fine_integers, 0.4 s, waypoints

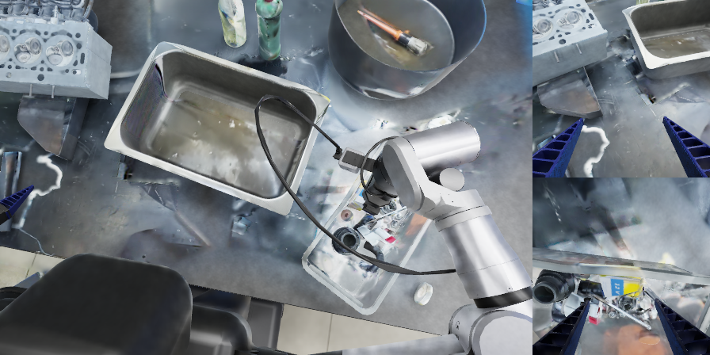R 376 -379 136, 2 5 -100, 95 -32 0, 83. L 251 420 217, 77 -30 -57, -37 -93 -2, 103. Camera 182 -169 874, 24 6 -97, 17 -98 -2
37579,-37950,13588,-25292,-18129,-751,8325,25055,42015,21680,25962,-5136,13684,10340

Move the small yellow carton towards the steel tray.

37618,-37490,8014,-25495,-18299,-104,8410,25055,42015,21680,25962,-5136,13684,10340
